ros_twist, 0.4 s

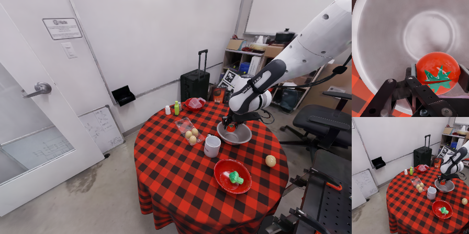R 576 -195 59, 2 0 -100, 63 77 2, 58. Camera 361 442 642, 59 -51 -63, -68 -73 -5

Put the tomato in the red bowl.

twist: {linear: {x: -0.071, y: 0.175, z: 0.129}, angular: {x: 0.00, y: -0.01, z: 0.67}}
gripper: {position: 0.018}
